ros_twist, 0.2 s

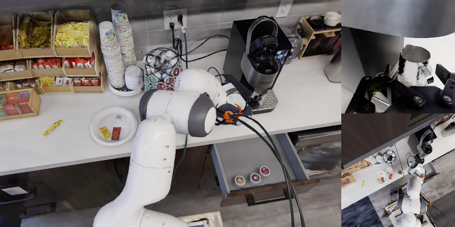R 599 -552 122, 44 -85 -30, -89 -47 0, 84. Camera -147 -64 1078, 58 -6 -81, -12 -99 -1

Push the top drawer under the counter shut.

twist: {linear: {x: -0.062, y: 0.076, z: 0.020}, angular: {x: 0.05, y: -0.01, z: -0.06}}
gripper: {position: 0.084}
